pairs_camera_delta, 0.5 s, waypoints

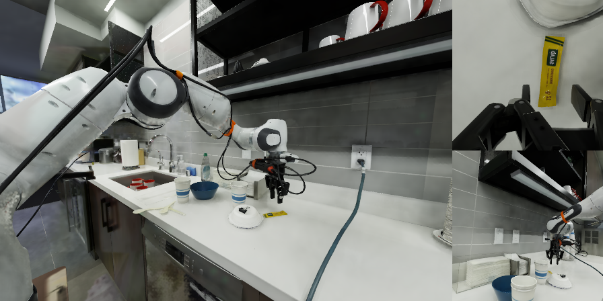R 223 215 655, 4 99 11, -32 -9 94, 48. Camera 359, 0 -100 -9

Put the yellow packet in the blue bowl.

position x=+1 y=+80 z=+18 rotation rx=-0.1 ry=+3.6 rz=+3.2 grip=+1
